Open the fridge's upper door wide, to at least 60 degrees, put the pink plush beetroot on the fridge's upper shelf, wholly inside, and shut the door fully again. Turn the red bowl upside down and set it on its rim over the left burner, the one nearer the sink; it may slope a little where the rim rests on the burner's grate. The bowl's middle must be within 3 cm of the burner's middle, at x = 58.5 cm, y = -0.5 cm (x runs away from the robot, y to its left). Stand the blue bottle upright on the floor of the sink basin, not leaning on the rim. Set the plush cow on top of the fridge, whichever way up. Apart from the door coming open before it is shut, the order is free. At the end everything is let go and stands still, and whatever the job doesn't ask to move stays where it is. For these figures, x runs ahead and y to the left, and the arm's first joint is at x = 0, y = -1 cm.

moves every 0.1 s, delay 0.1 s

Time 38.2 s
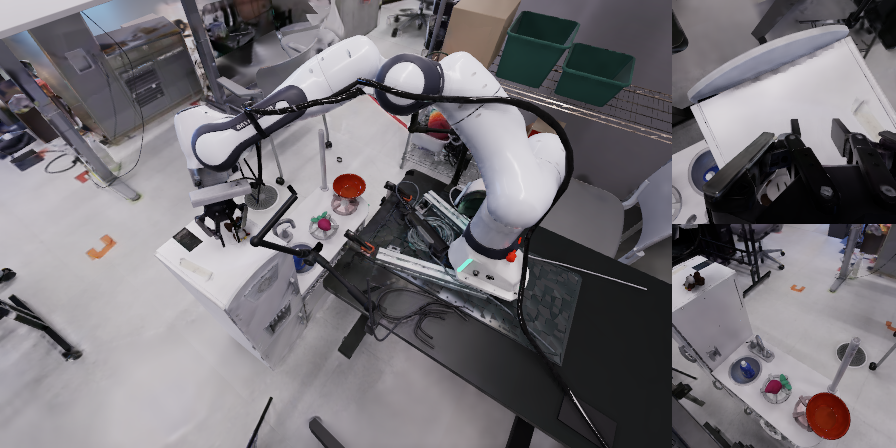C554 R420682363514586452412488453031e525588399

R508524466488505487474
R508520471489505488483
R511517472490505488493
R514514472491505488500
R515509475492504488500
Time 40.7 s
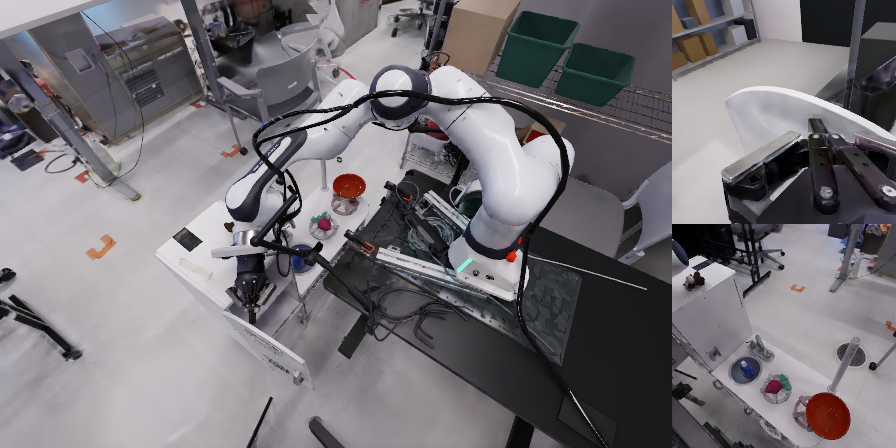C554 R441691312510533406401512493000e525600408

R494500490499507495500
R494500490499507494500
R493500489499507494500
R495500491499506495500
R496500493499504496500
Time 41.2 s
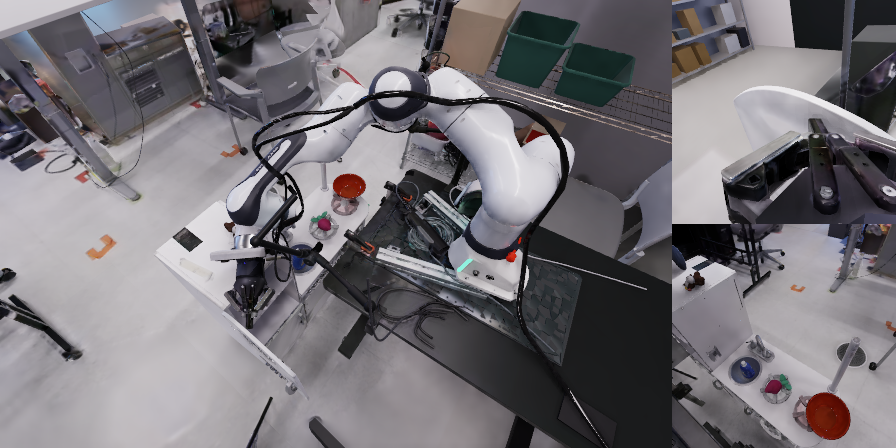C554 R439691309507531405401515497000e525601408

R497500495500504496500
R497500497500503497500
R497500498501503497500
R497500498501503497500
R497500498501503497500
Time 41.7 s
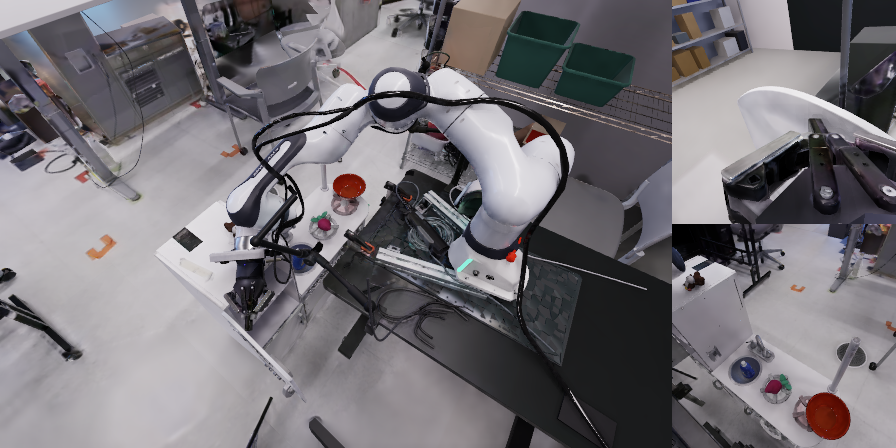C554 R439691308506530405401516499000e525602408

R498500499500502498500
hold
hold
hold
hold
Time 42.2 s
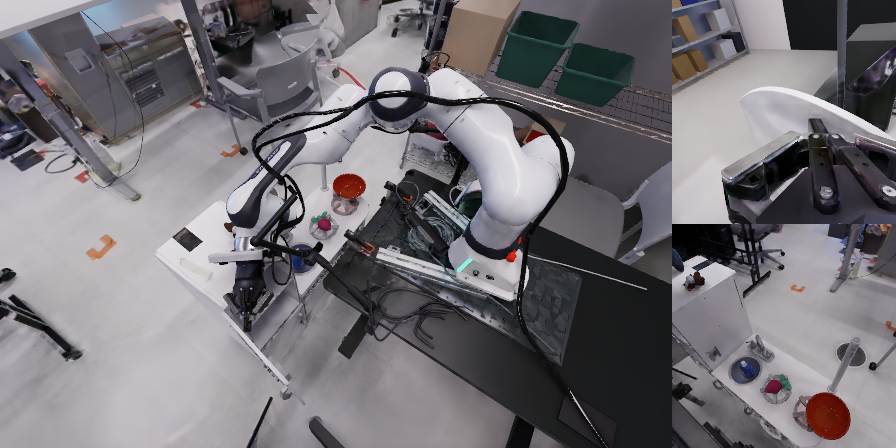C554 R439691308505531405402518501000e525602408

R502498516502498503500
R503496530505496507500
R504496532505496507500
R509494540508493510500
R516493544510491512500
R520494543510490512500
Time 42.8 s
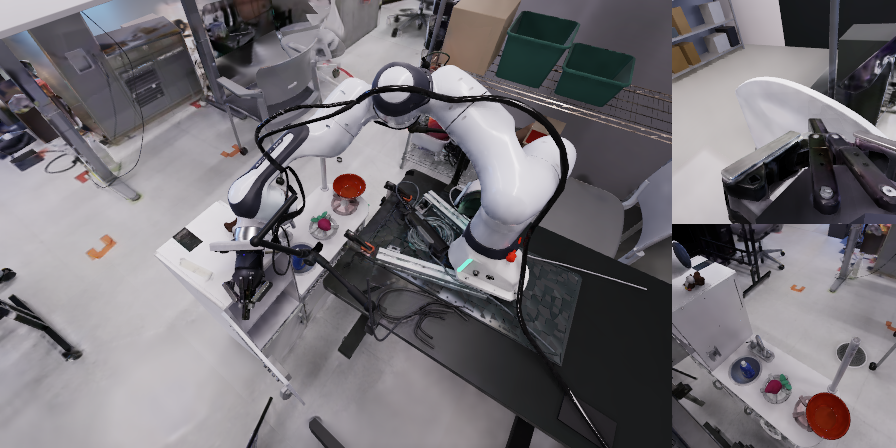C554 R436690316502534406401512502000e528600411

R524494546512489512500
R528496549513488512500
R529498551514487513500
R531497553514487513500
R531497553514487513500
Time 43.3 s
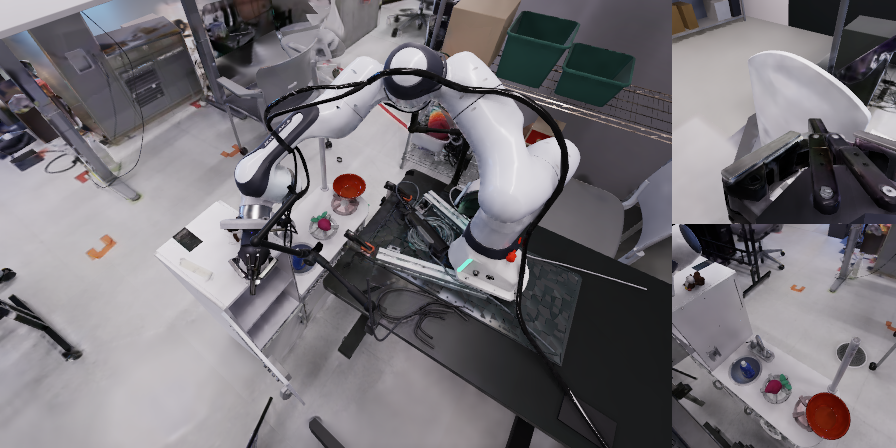C554 R439688332503543410400497496000e533592415

R532497553514487512500
R528498540511489509500
R528498540511489508500
R528498542512489509500
R529497548513489510500
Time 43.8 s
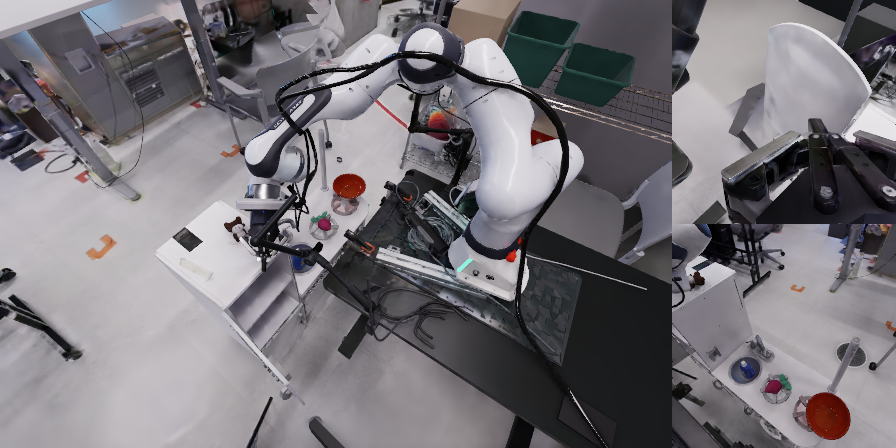C554 R444686348503553415402485488000e540583418

R526497539511490507500
R526496541511491507500
R526497543511491507500
R527497548512491508500
R528500553511492508500
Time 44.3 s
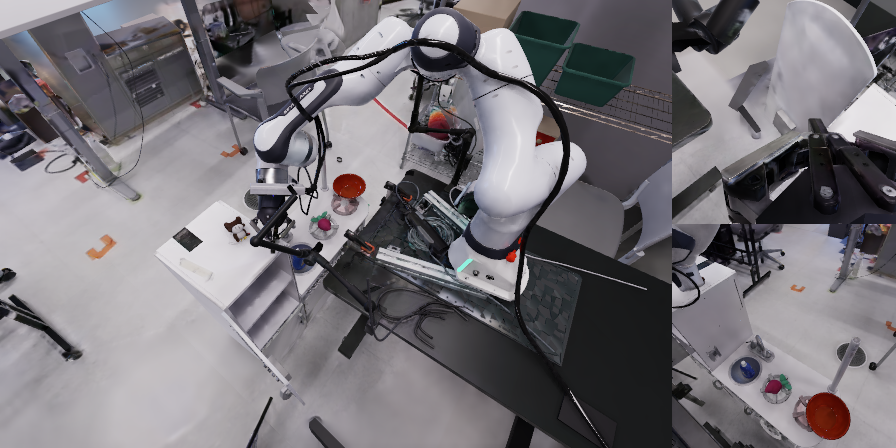C554 R449685362501561421404477481000e546576418

R528502554511493508500
R526503549510493506500
R524510546509495506500
R522516544509496505500
R520519542508497505500
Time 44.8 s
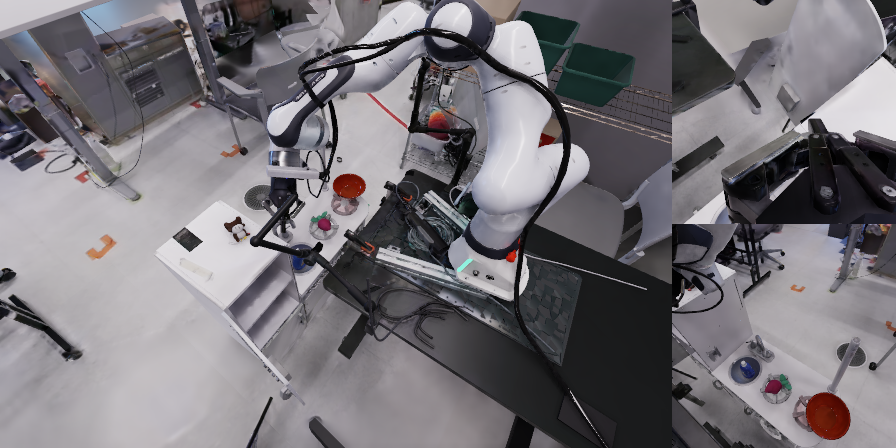C554 R454687379497568426407471478000e552572420

R517525540508498505500
R515529538507500505500
R513530534507500505500
R510535529506500504540
R507540526506500504540
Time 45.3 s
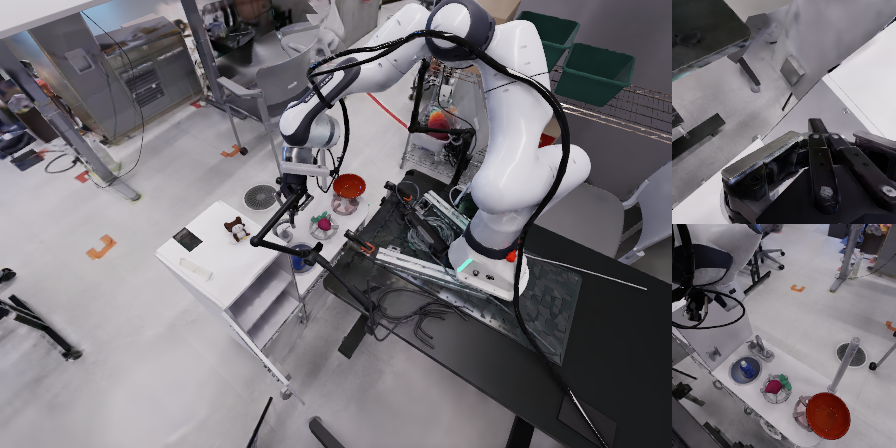C554 R457696393490572431407468480002e555573423

R505543524506500503540
R504547524507500503540
R504548523508500503540
R502549524508500502540
R501536517507499502540
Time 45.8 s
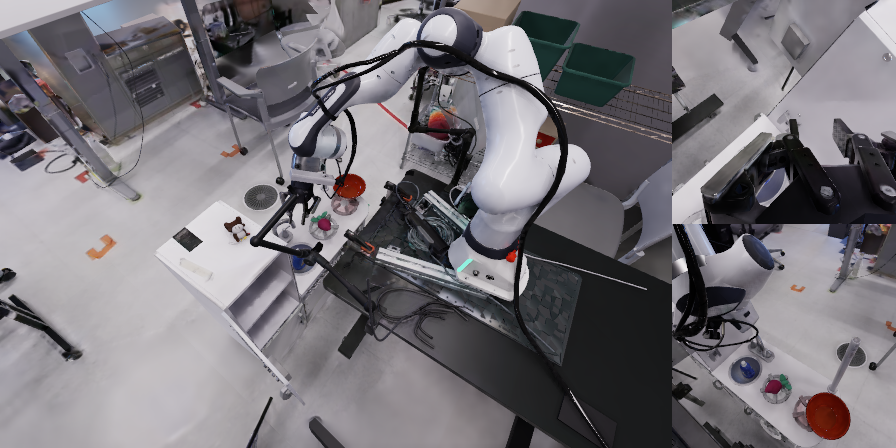C554 R459711402483576437407466485044e554579426

R501535519508498502540
R501537522509498502531
R503542526510499502522
R502534520508498501514
R504535521509497501505
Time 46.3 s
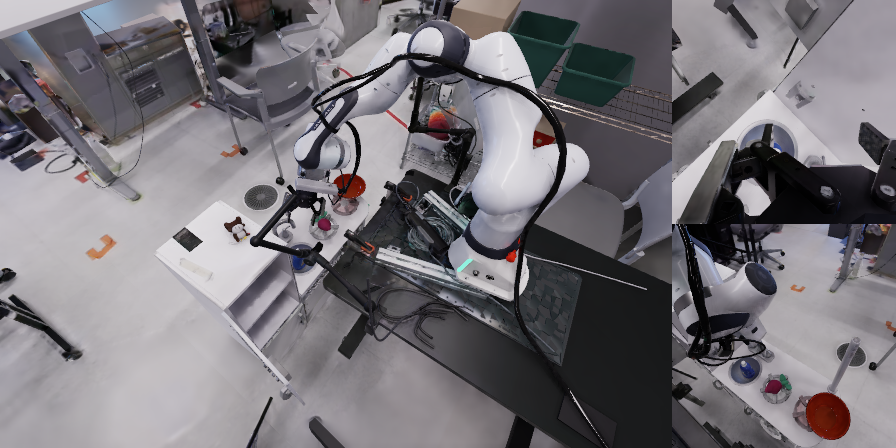C554 R460723409478581445407466487086e551585428

R505537524511497501500
R506541529513497501500
R505533522510497501500
R506533523511496501500
R508534527513496501500
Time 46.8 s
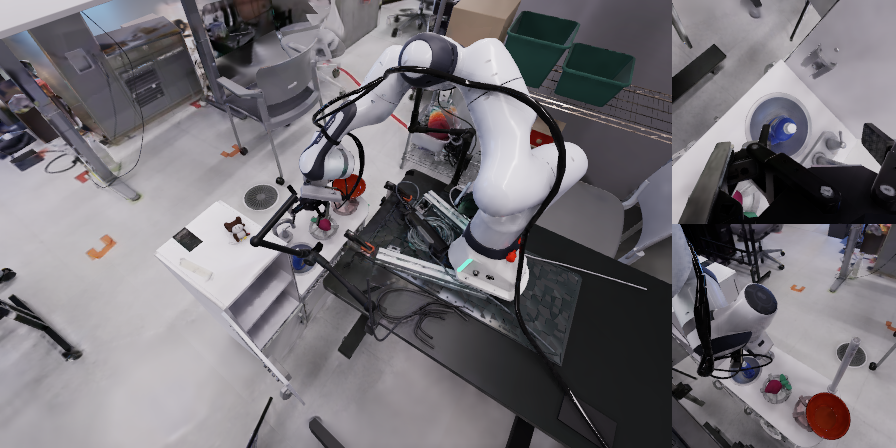C554 R462736418476586456407467487088e548591429

R511537532516496500500
R508529524513495500500
R510528525513495499500
R511528529515494498500
R514530535517494497500
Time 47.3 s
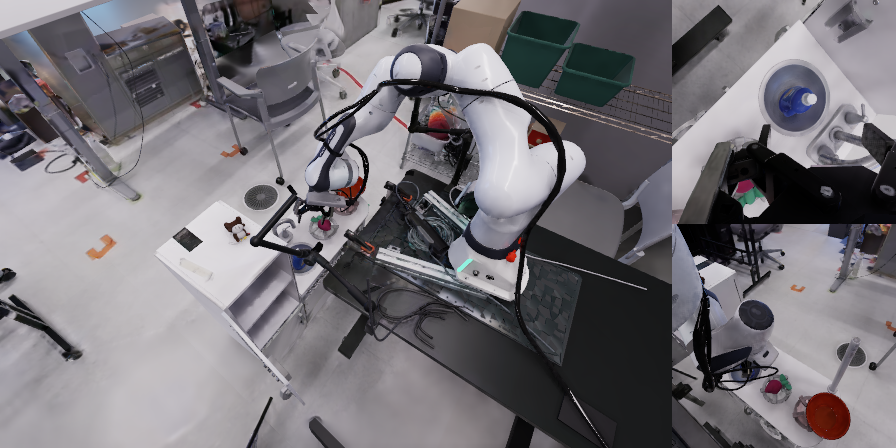C554 R466745427475592469406469484088e545594428

R515528536517494495500
R514523534515494494500
R511518530513495493500
R508514526511495494500
R504510518508495495500
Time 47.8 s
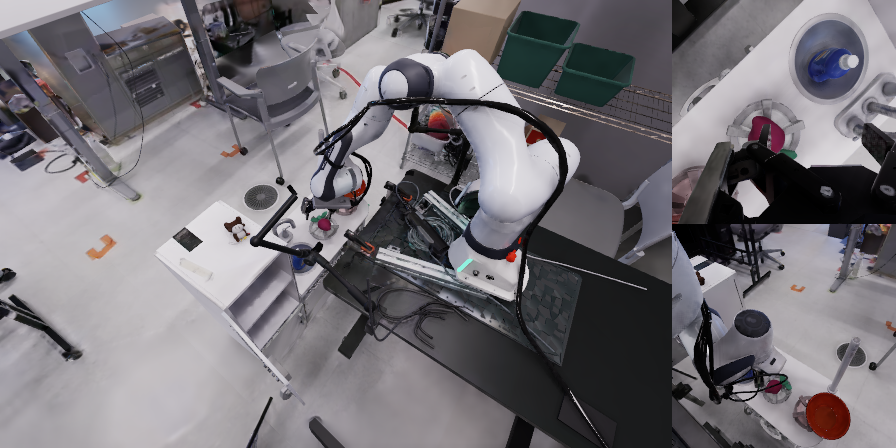C554 R473753439481597485405478477088e539596423

R504508515506496496500
R504507514505496496500
R505507514505496496500
R505507513505496496500
R504507511504496495500
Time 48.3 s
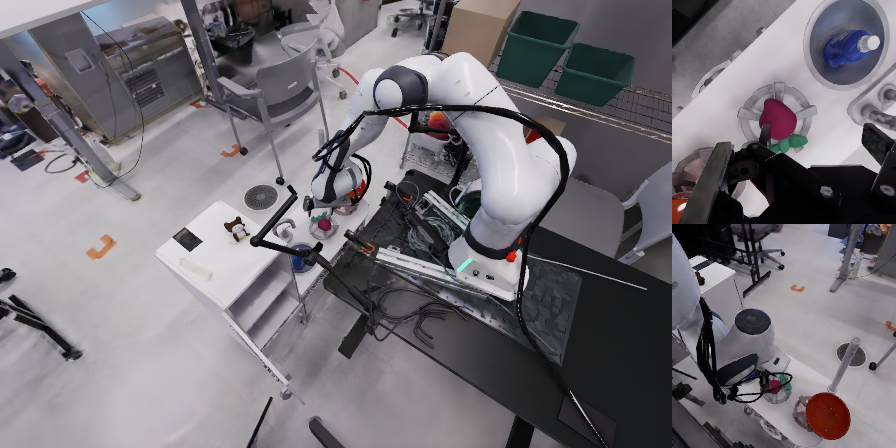C554 R475755445484598491405483475088e536597420

R503507510504496495500
R503507510504496495500
R503506507503496496500
R502506504502496497500
R501505502501496497500
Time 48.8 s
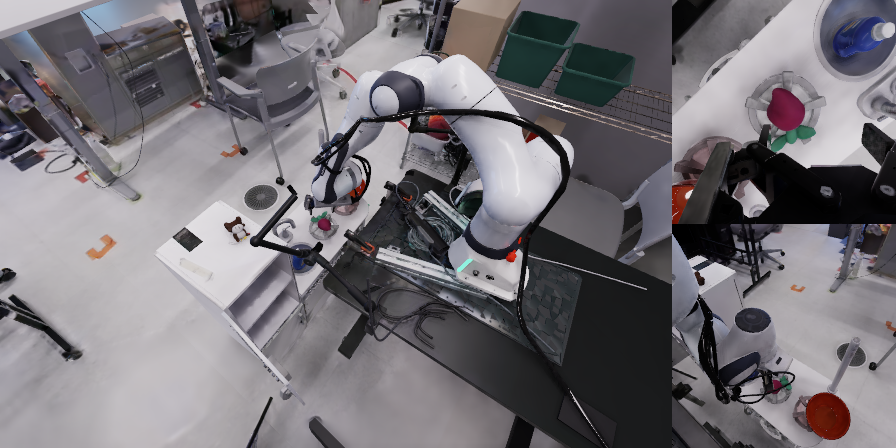C554 R476755448487599495404486474088e534597418

R501505502501496497500
R501505502501496497500
R501505501500496497500
R500504500500497498500
R500503500
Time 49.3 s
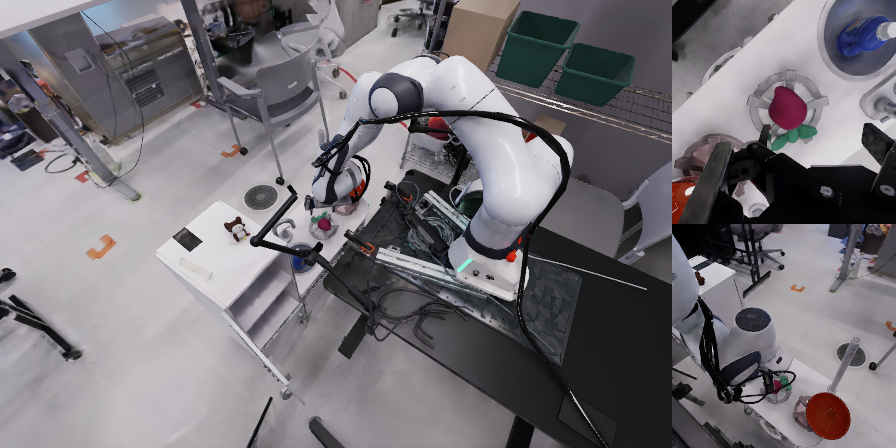C554 R476756448488599496405488472088e533598418

hold
hold
hold
hold
hold
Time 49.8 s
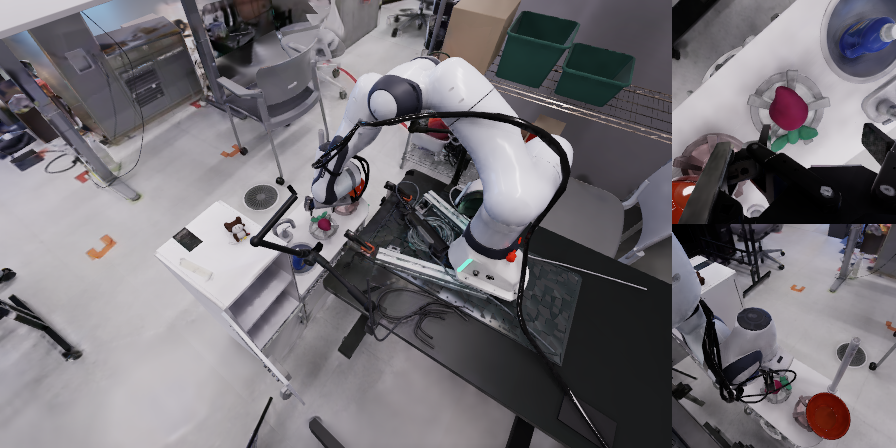C554 R476757448489599496405489471088e532599417

hold
R503513503500499497500
R505527506501498493500
R507540510501497492500
R506546511501497492500
R503540510500498494500
R499536507499499497500
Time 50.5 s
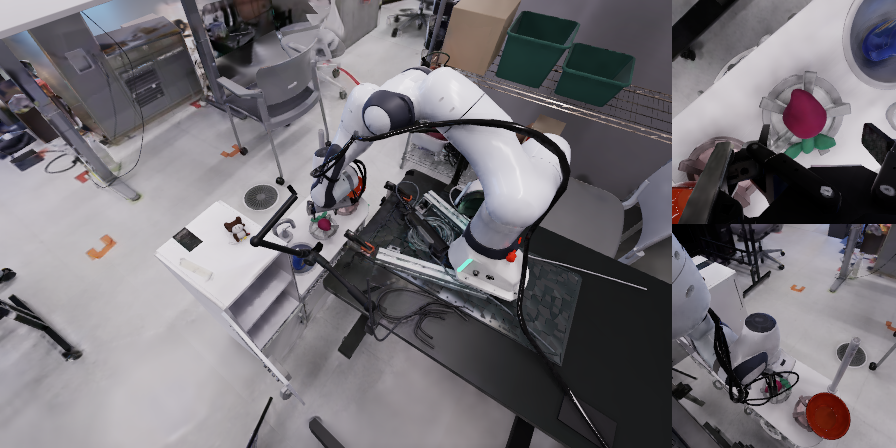C554 R479766450498600495405497468088e530606416

R496531505
R495527503498499499500
R496523502
R496519502
R496516502
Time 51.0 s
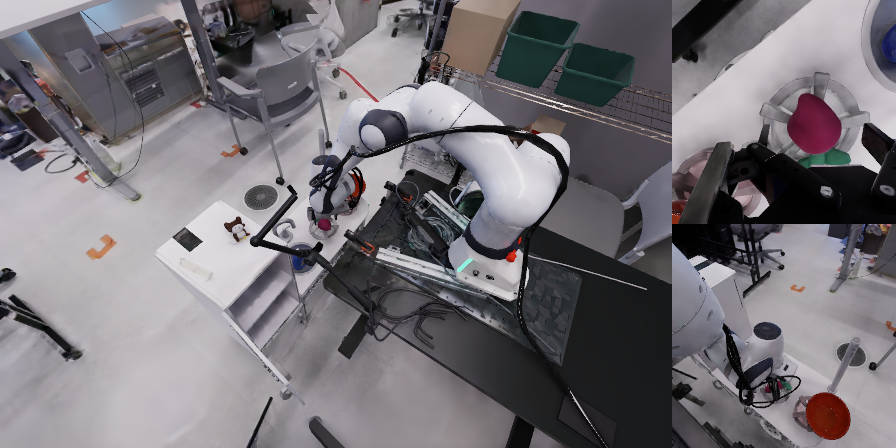C554 R479776451502600494405499468088e528616416

R497514502
R497513501
R497513501
R498513501
R498510501
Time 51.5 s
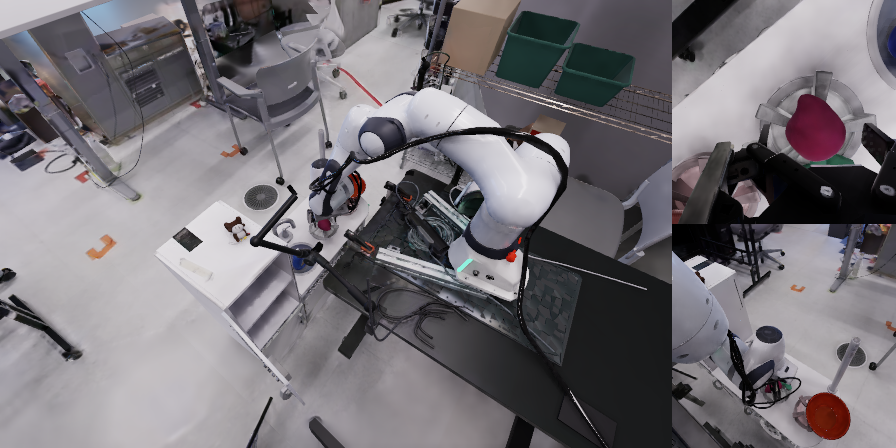C554 R479780451502600494405500467088e528621416

R498507500
R499504500
R499503500
R499502500
R499502500
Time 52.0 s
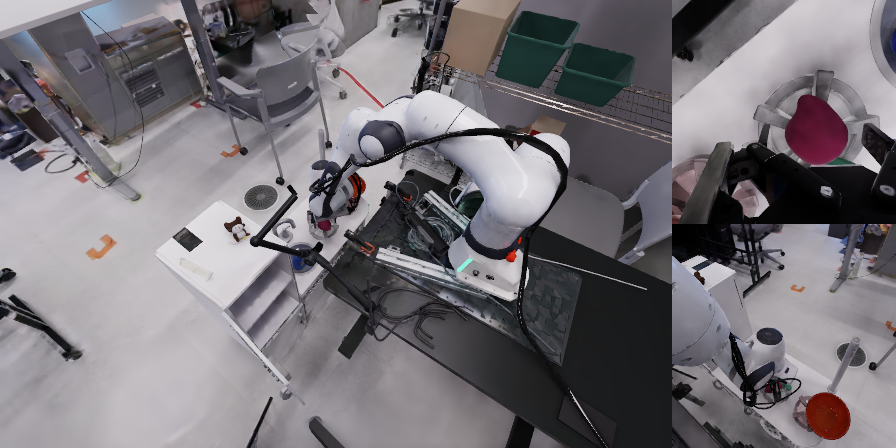C554 R478782451501600494405499467088e529623416

R499502500
hold
hold
hold
hold
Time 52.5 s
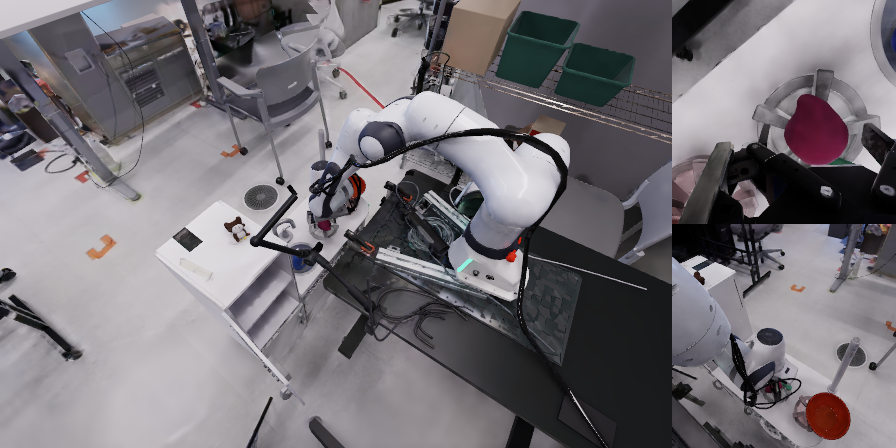C554 R478782452501600494405499467088e529624416

hold
hold
R500499499499500501460
R500499499499500501460
R500499499499500501460
R501499499499500501460
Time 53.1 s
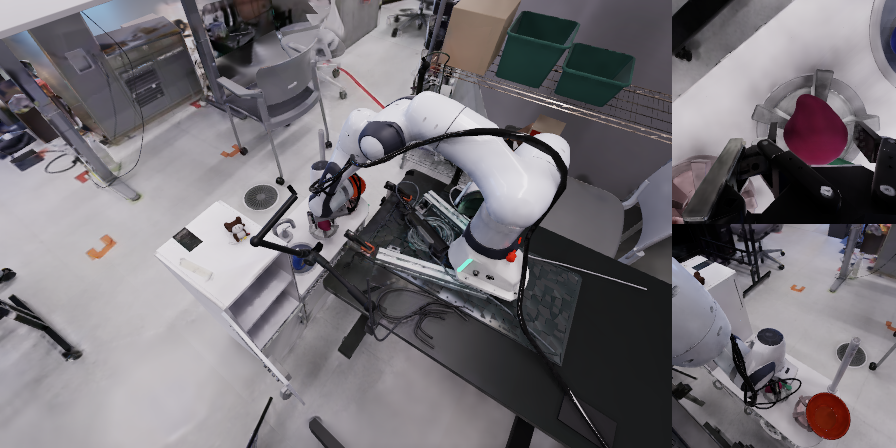C554 R478782451501600493405499467070e529624416

R501500499500500500460
R501500499500500500460
R500500499500500500460
R500500499500500500460
R500500499500500500460
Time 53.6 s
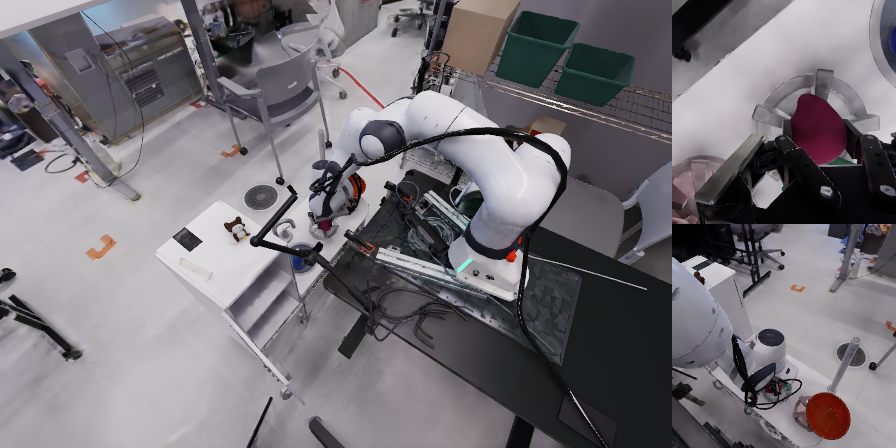C554 R478782452501600493406498467051e529623416

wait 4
R503484498502498500490
R505468497505497501490
R511449493507494499490
R518433489509492496490
R527422483509492492490
R524436485507494493490
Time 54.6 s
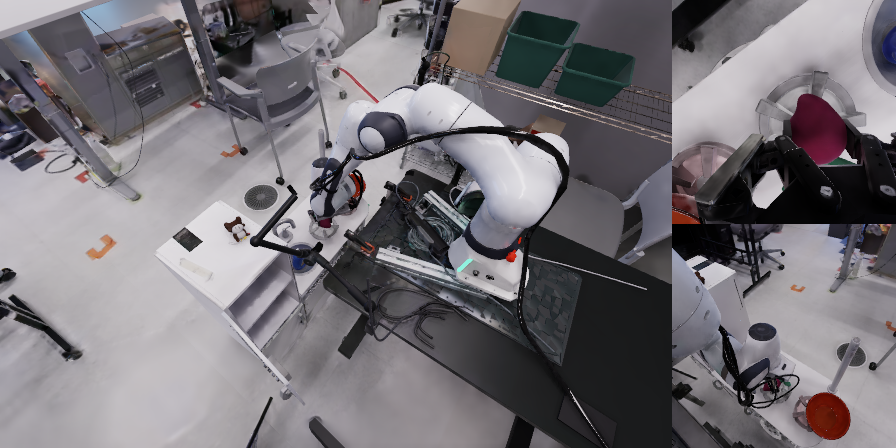C554 R479773450501600498408500462051e527614413

R529434480505495492490
R533432477504496492490
R538427474503496491490
R538421469502497492490
R529437475501499494490
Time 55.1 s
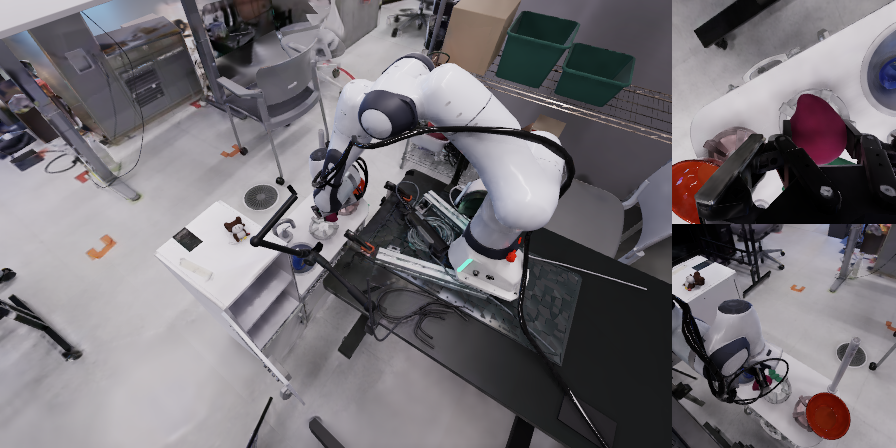C554 R486753443509600504412510453051e525592403

R529435473501499495490
R529433472501497496490
R531427469501496496490
R530421464501495496490
R523438472501497497490
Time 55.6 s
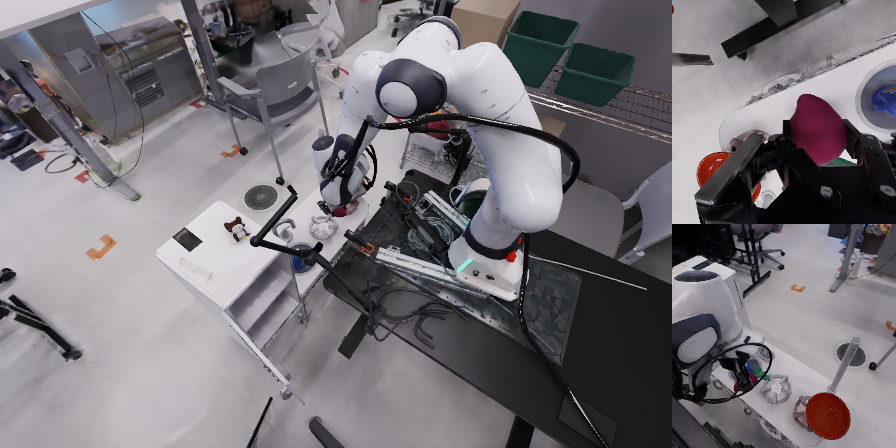C554 R494732434514599504416514447051e532572393

R522437470501497498490
R523435468500496498490
R524429465499495498490
R522423460498495499490
R521420458498495500490
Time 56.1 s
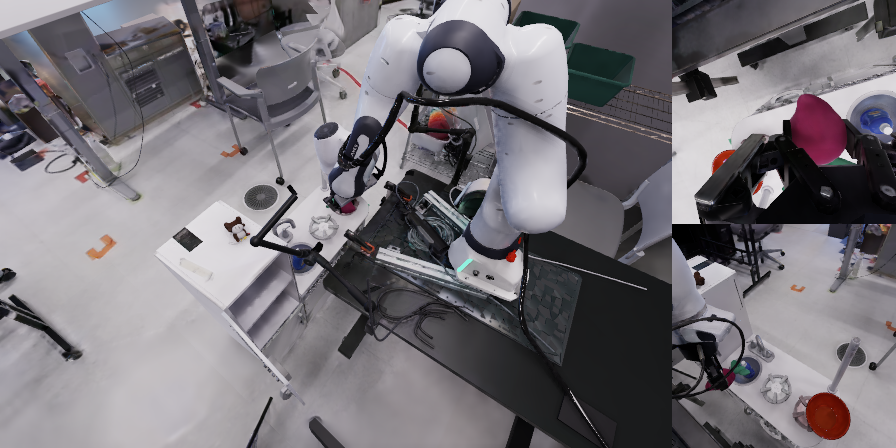C554 R501712422518598504422517440051e545554383

R517439469499497501490
R516441468498497502490
R517442466497497502490
R516438460496495503490
R514433455496494504490
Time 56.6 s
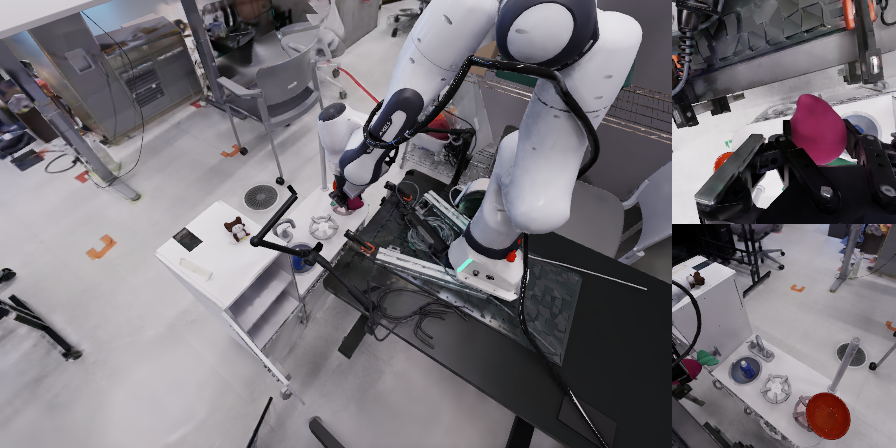C554 R506691409519598501426515434051e567541376

R513430451495492506490
R512429449495491506490
R513430448494491507490
R512430447494491507490
R512432448494491508490
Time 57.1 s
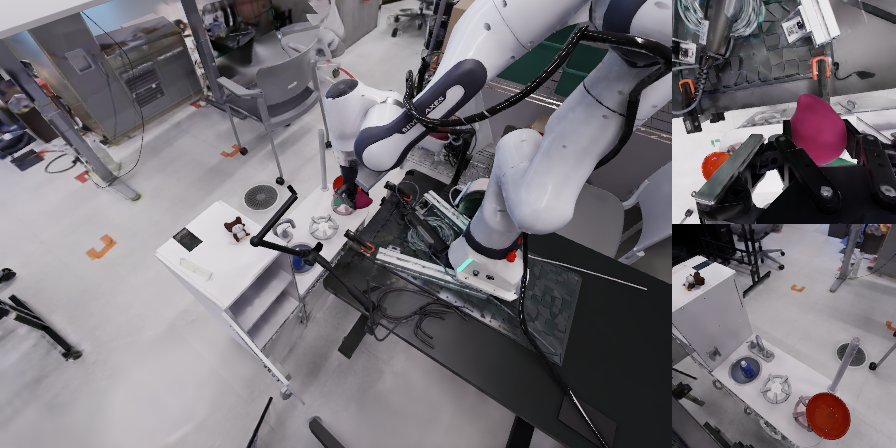C554 R509669392516599497434509425051e594536371

R512434449494491508490
R510438450495491509490
R508442450496491510490
R500448449496492513490
R494453447496492515490
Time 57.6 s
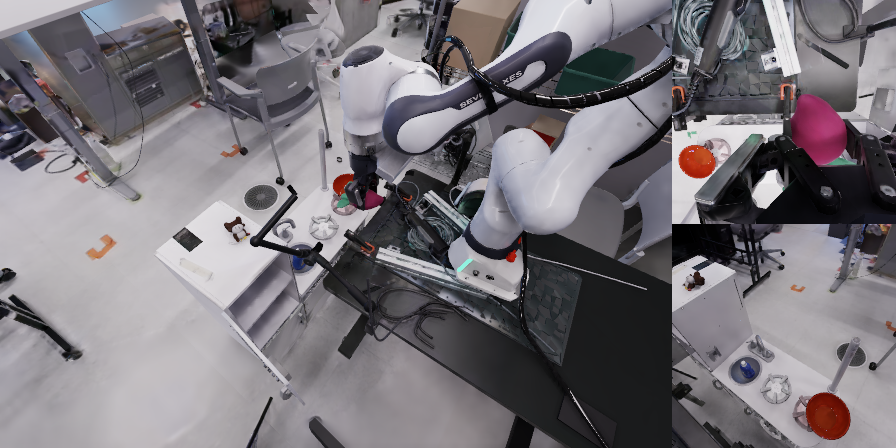C554 R511647374509599493444499417051e617540369

R487463450495494516490
R483472454495495515490
R479479461495497514490
R474486463494498514490
R469489463493498514490
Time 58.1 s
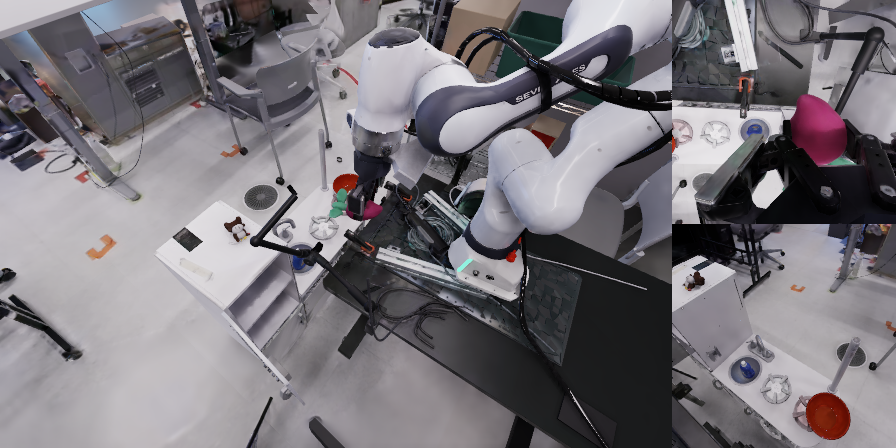C554 R506635356493599488454486412051e628544370

R468491464493498513490
R467494463492498513490
R465497462492498512490
R464500461491498512490
R465503460491499511490
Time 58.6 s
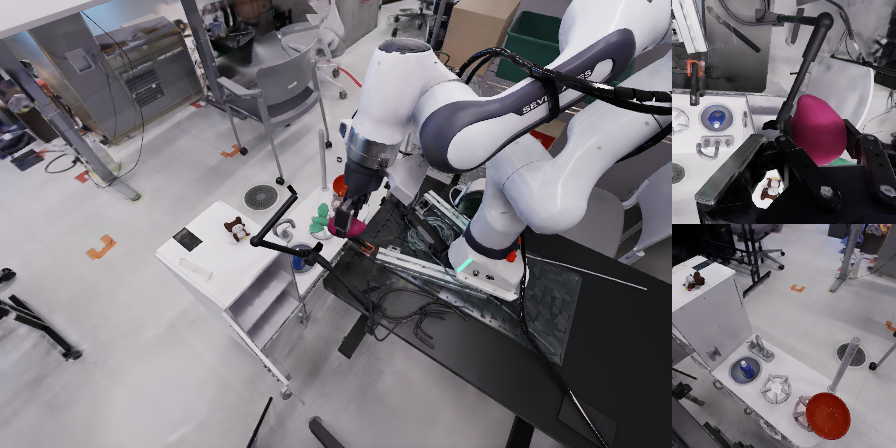C554 R496633343478595479460472413051e625543373

R465504459492499511490
R467505460492499510490
R469507459492500510490
R471509461493501509490
R475509466494502508490
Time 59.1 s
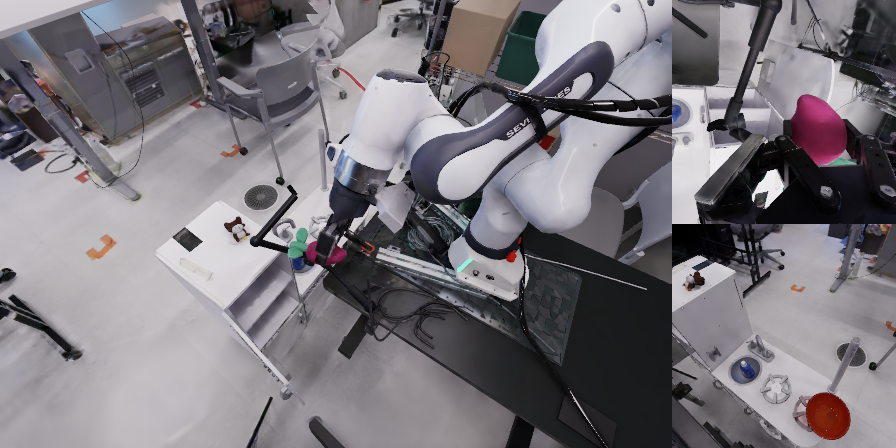C554 R486635327467589469466458416051e615539374

R479507473495502507490
R482508479495503506490
R484508484496503505490
R486508488496503504490
R488507492497503503490
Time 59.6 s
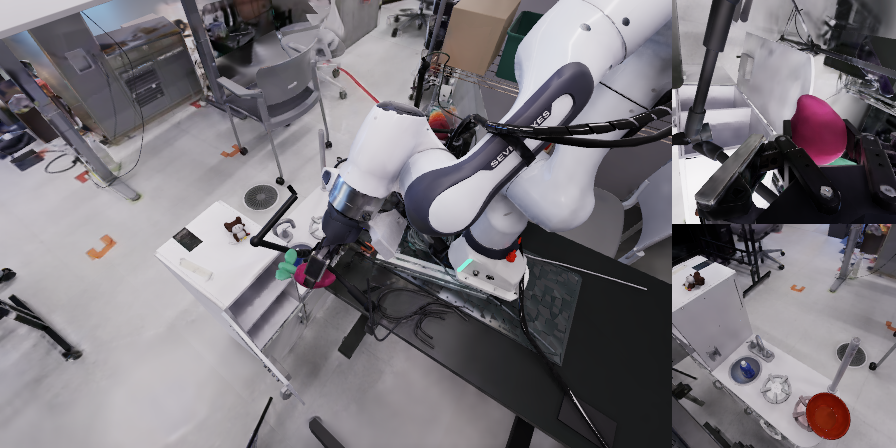C554 R481640318461585465468452419051e605537372

R489506494497503503490
R489504495497503503490
R489503494497503503490
R489503494498503503490
R490502495498502503490
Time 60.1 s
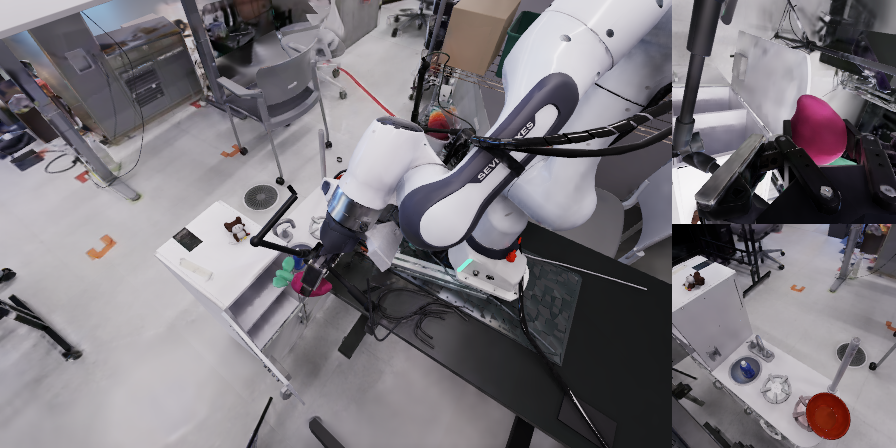C554 R480643315459583464467449421051e600536371

R491500497498502503490
R491498499499502502490
R492496500
R492495500
R492495500
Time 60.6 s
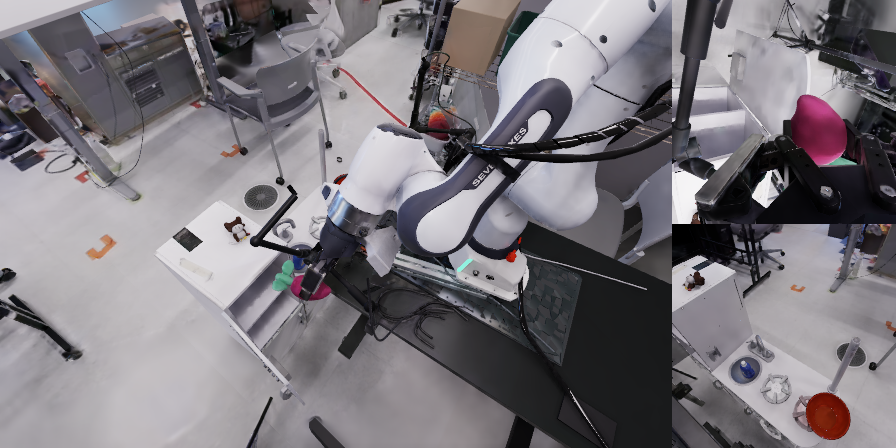C554 R479645315458583463467448421051e598536371

R493495499
R494497499
R496498498
R498500498
hold
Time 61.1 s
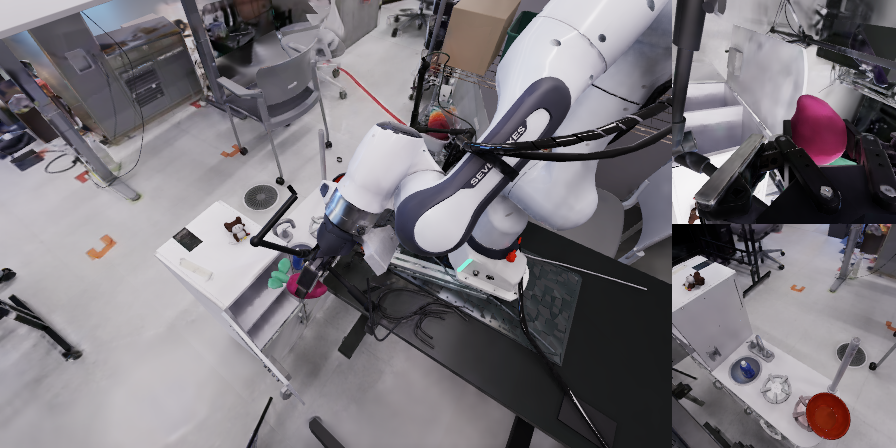C554 R477643315456582464467447422051e597536371

hold
hold
hold
hold
hold
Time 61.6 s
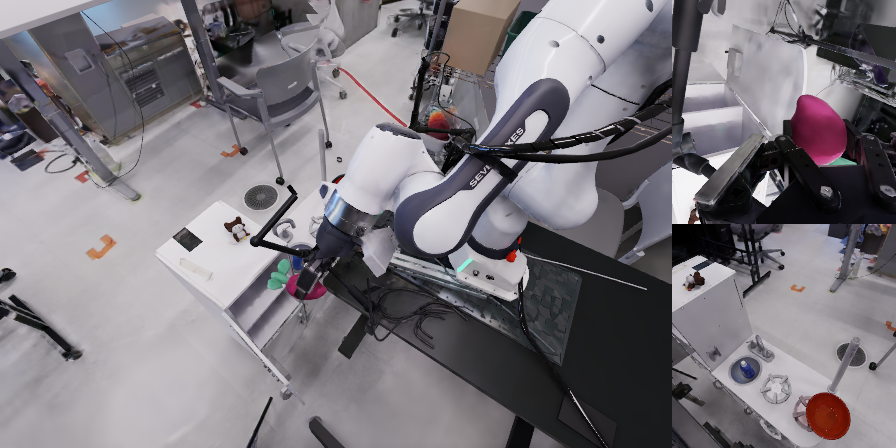C554 R477644314456582464466447422051e596536370

R495513500499502498490
R489527499498504496490
R488527499499503496490
R483535499501502495490
R479539498501503494490
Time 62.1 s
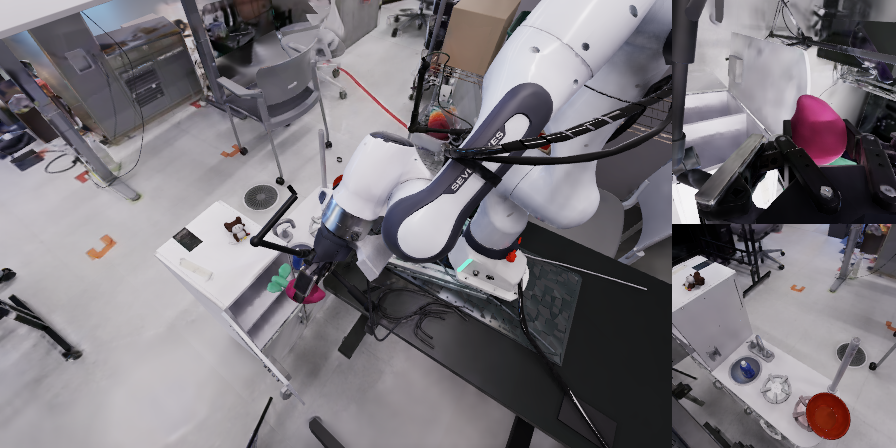C554 R476649314458583463460446426051e591536368

R479536498501502495490
R476539498502503495490
R475542497502503495490
R478537497502502495490
R479540497503502495490
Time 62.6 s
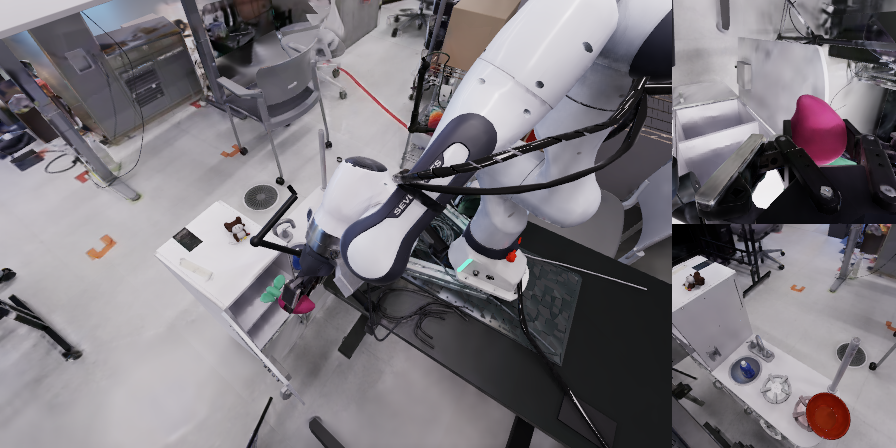C554 R470662313462586466451450429051e577538358

R480543496504503495490
R483538496504502496490
R485542495505503497490
R486545494506504498490
R488544494507505498490
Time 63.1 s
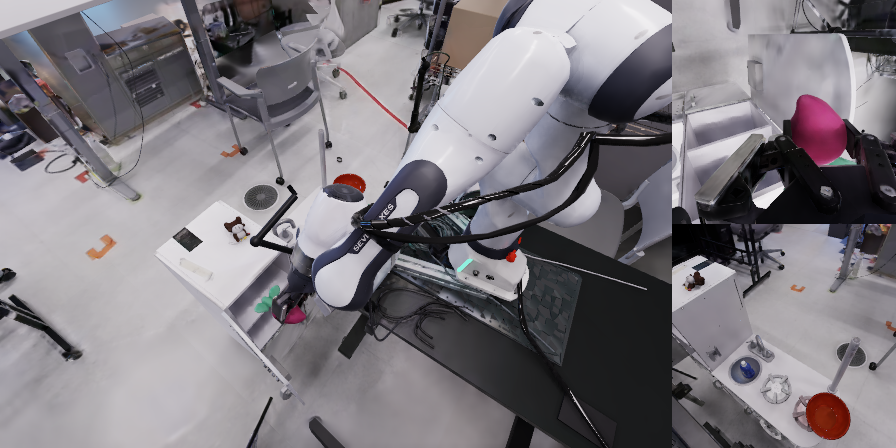C554 R465677313465589472444456430051e565544347

R489548495508505498490
R490550496509505499490
R491542497508504499490
R494544498509502499490
R495545500510500498490
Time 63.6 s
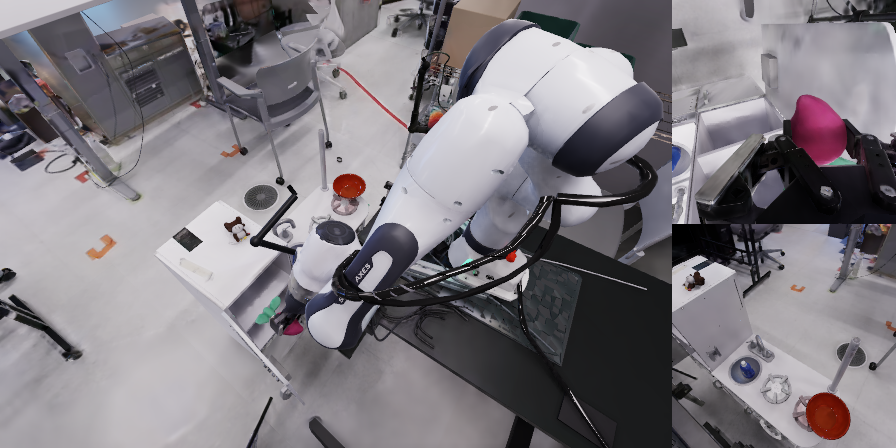C554 R462693311466592483439464429051e555553335

R496537502508499498490
R495539506509496496490
R493542508509494494490
R494536508508494494490
R488537512506495493490
